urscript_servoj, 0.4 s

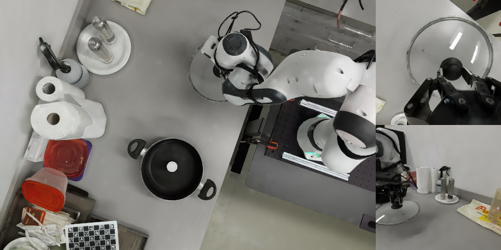R joints -14 5 -1 -149 2 155 -47, 430 -112 148, 1 1 -100, -53 85 1, 44. Camera 461 186 1487, 1 -4 -100, -94 -34 0
servoj([-0.2428, 0.0950, -0.0134, -2.5937, 0.0373, 2.7034, -0.8150])
rq_move(119)

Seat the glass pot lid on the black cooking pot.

servoj([-0.1428, -0.0174, 0.0667, -2.6273, -0.0151, 2.6108, -0.5785])
rq_move(243)
